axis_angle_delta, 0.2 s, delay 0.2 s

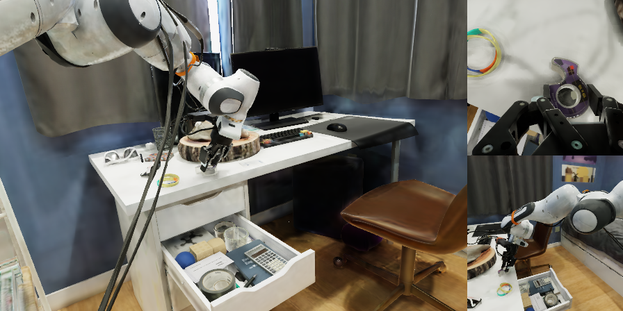R 630 460 28, -21 48 -85, 96 28 -8, 50. Camera 122 -393 342, 56 78 -28, 79 -60 -8

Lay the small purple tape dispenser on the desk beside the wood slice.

position: 0.0 0.8 -0.1; rotation: 0.94 0.05 -0.34 1.5; gripper: 1.0
